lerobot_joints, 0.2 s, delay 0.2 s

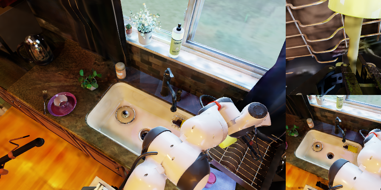R joints 1 36 -25 -95 24 149 -17, 725 -267 120, 34 -13 -93, 33 94 -1, 19. Camera 78 -28 1074, 46 29 -84, 54 -84 0
{"j1.pos": 1.4, "j2.pos": 35.9, "j3.pos": -24.8, "j4.pos": -95.0, "j5.pos": 24.1, "j6.pos": 148.6, "j7.pos": -17.0, "grip.pos": 22}

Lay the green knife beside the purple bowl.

{"j1.pos": 1.4, "j2.pos": 39.4, "j3.pos": -26.9, "j4.pos": -88.1, "j5.pos": 24.2, "j6.pos": 148.2, "j7.pos": -11.4, "grip.pos": 0}
